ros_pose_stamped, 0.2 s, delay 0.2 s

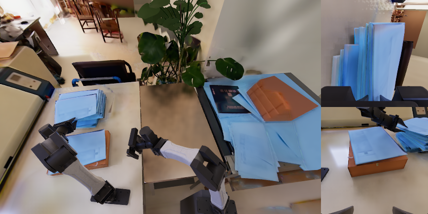R 228 214 84, -3 90 -43, 100 3 -1, 74. L 392 627 87, 88 28 -38, 33 22 92, 23. Camera -52 23 865, 62 4 -79, 8 -100 2
right_pose: {position: {x: 0.2285, y: 0.2139, z: 0.0839}, orientation: {x: -0.591, y: -0.604, z: -0.369, w: 0.386}}
right_gripper: {position: 0.0740}
left_pose: {position: {x: 0.3925, y: 0.6266, z: 0.0867}, orientation: {x: 0.456, y: 0.696, z: 0.429, w: 0.352}}
left_gripper: {position: 0.0229}

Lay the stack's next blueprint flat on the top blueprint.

right_pose: {position: {x: 0.2284, y: 0.2140, z: 0.0839}, orientation: {x: -0.591, y: -0.604, z: -0.368, w: 0.387}}
left_pose: {position: {x: 0.3898, y: 0.6329, z: 0.0759}, orientation: {x: 0.486, y: 0.731, z: 0.377, w: 0.294}}
left_gripper: {position: 0.0471}
